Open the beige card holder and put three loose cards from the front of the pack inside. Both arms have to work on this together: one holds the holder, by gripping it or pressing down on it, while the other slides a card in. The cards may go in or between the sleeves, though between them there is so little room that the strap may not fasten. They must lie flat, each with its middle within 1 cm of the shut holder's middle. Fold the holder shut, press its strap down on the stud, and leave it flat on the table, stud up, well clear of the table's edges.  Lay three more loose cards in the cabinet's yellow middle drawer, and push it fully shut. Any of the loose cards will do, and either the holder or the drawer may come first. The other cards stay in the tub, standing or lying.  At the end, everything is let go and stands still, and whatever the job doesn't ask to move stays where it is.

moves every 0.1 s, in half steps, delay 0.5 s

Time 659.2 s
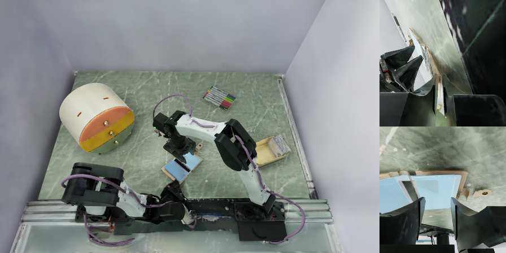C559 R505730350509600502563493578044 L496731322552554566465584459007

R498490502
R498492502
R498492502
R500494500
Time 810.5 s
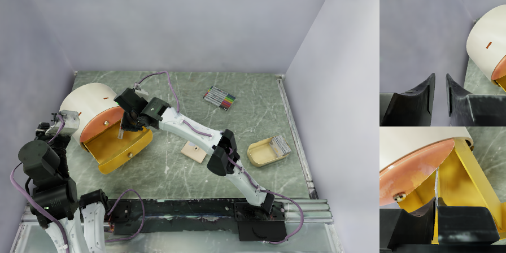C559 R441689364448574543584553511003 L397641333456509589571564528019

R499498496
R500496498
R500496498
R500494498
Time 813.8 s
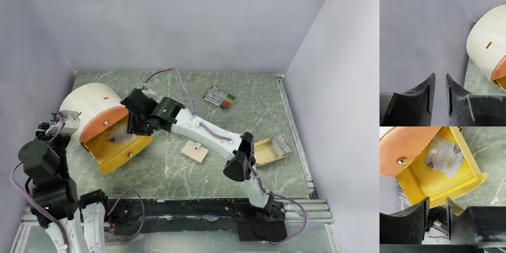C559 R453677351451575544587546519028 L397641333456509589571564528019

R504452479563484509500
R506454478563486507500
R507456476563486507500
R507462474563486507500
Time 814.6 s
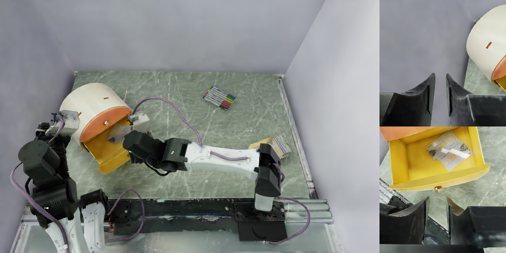C559 R456681336443555561580520557028 L397641333456509589571564528019

R501518506522502516500
R498516509514504517500
R498526509510504516500
R499534506506504511500
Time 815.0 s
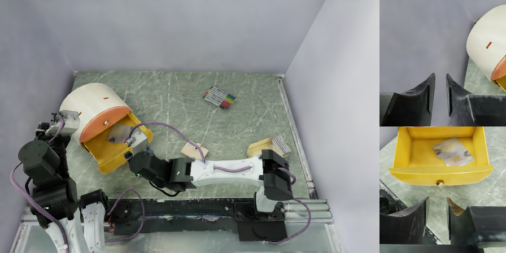C559 R457684330437541566573502569028 L397641333456509589571564528019

R492530512504504507500
R489520517504504507500
R488512521504504507500
R488506519504504507500
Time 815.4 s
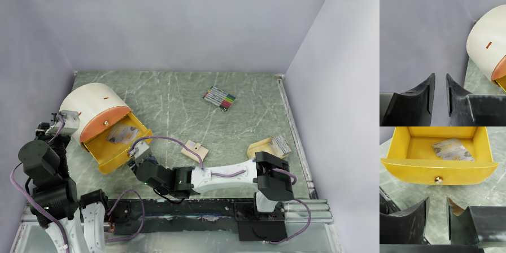C559 R457689330435534568571497570028 L397641333456509589571564528019

R489502523502504508500
R489498523502504508500
R484494522502502508500
R481488518502502510500
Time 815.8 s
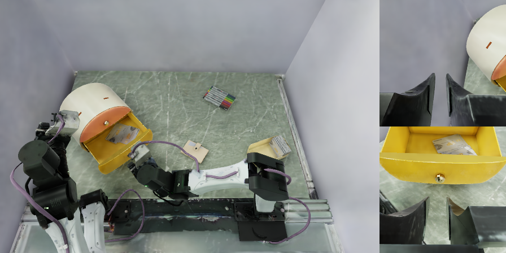C559 R456695330434532568571497570028 L397641333456509589571564528019

R483484514502500510500
R486480511502500510500
R490480508500500510500
R490478508500500510500
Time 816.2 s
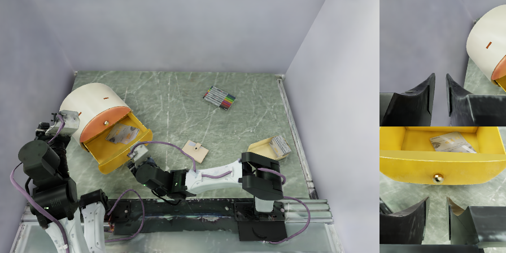C559 R455698332435533569572496569028 L397641333456509589571564528019

R491480508500502510500
R491480508500502510500
R493482506502502510500
R495488503502502508500
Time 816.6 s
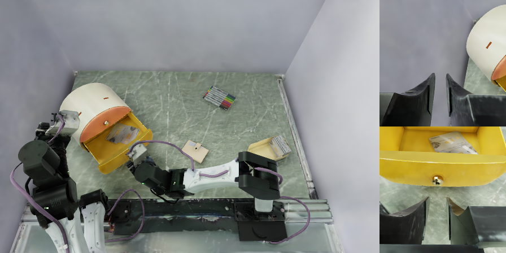C559 R454699333435533569572495570028 L397641333456509589571564528019

R498492502
hold
hold
R504504501
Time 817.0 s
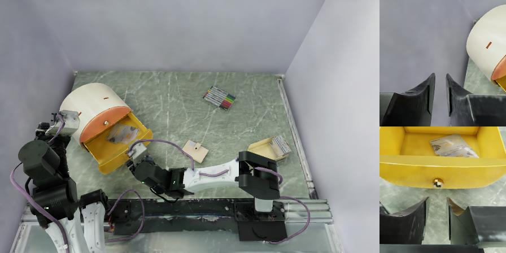C559 R453698334435532569572497569028 L397641333456509589571564528019

R504504501
R504504501
R504504501
R504504501
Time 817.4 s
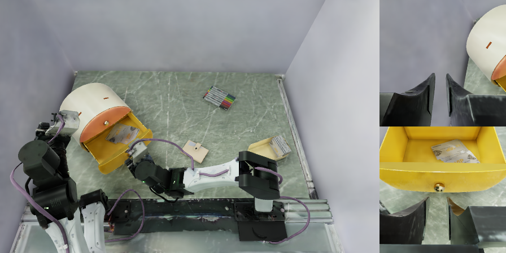C559 R452696334434529569572499569028 L397641333456509589571564528019

R504504501
R504504501
R502504500
R490506512
R479506525
R465506538
R452502545
R441496550498494500500
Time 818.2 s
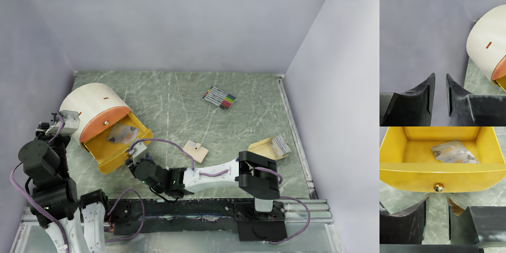C559 R452696334434529570572499569028 L397641333456509589571564528019

R434496555498494498500
R448496542498492498500
R448500544499492496500
R447502546499492496500
R453502539499494496500
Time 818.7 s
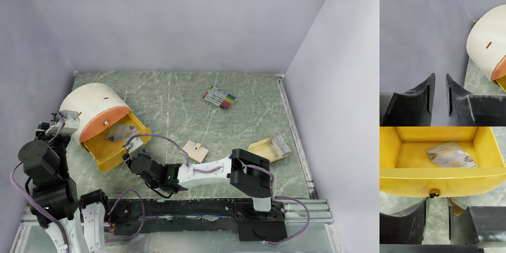C559 R449698341436529571574498567028 L397641333456509589571564528019

R453504539499494496500
R460504531499492496500
R458504534499492494500
R465504528497494497500
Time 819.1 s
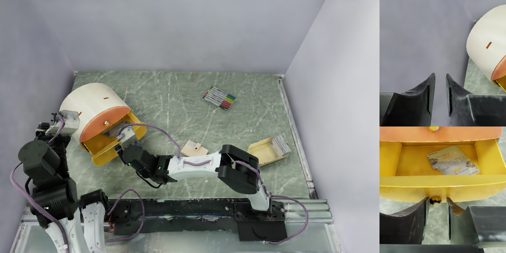C559 R440697349436529571574499567028 L397641333456509589571564528019

R472504520497494497500
R475504516497494497500
R476504513497492497500
R479504509497492497500
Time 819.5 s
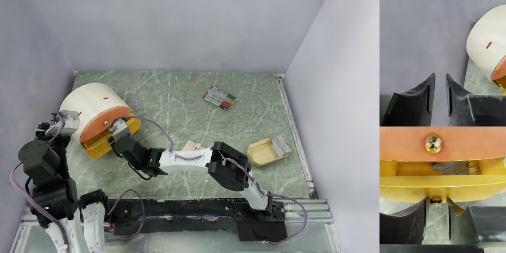C559 R434697356436528571574499567028 L397641333456509589571564528019

R481504508497492497500
R481504508499494496500
R480504511500494498500
R480504511500494498500
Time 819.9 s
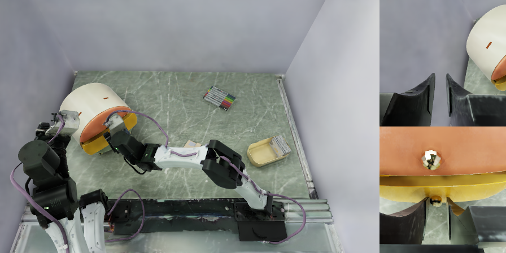C559 R430697360436529571574499567028 L397641333456509589571564528019

R485502505498494498500
R488500503498494498500
R490500500498494498500
R490500500
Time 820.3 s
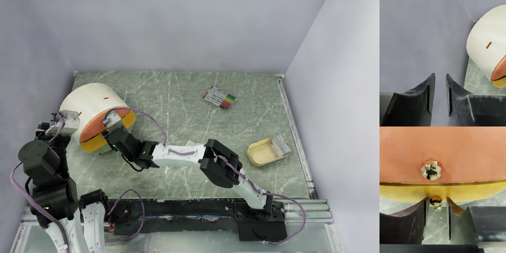C559 R428697362436529571574499567028 L397641333456509589571564528019

R490500500
R492500500
R492498500
R494498501
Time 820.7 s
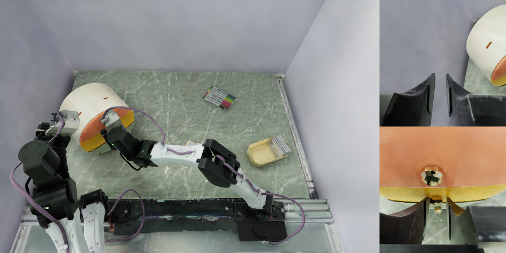C559 R427698363436530571574498567028 L397641333456509589571564528019

R495498503
R497498503
R498496502
R500496500
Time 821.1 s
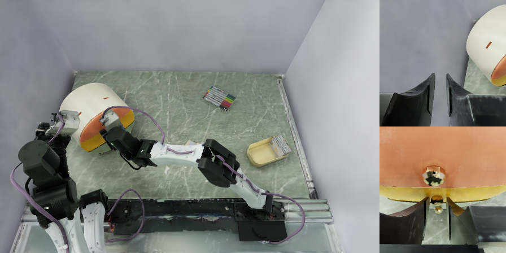C559 R426698363436531570573498568028 L397641333456509589571564528019

R500496500
R500496500
R500496500
R500496500
